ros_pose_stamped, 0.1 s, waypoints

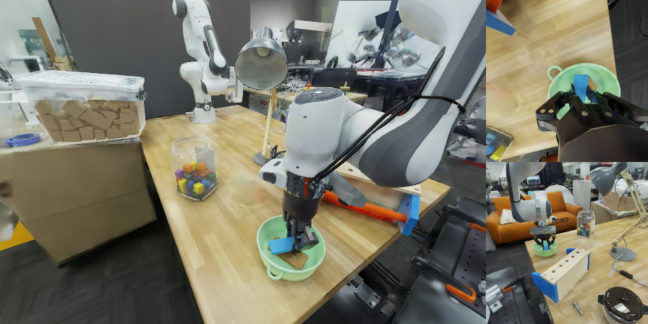R 399 309 35, -1 0 -100, -88 47 1, 32. Camera 226 590 437, 69 -53 -49, -61 -79 -2
pose: {position: {x: 0.3990, y: 0.3093, z: 0.0351}, orientation: {x: 0.515, y: -0.857, z: -0.003, w: 0.002}}
gripper: {position: 0.0317}

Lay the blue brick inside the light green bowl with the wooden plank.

pose: {position: {x: 0.4008, y: 0.3077, z: 0.0321}, orientation: {x: 0.513, y: -0.859, z: -0.004, w: 0.001}}
gripper: {position: 0.0004}
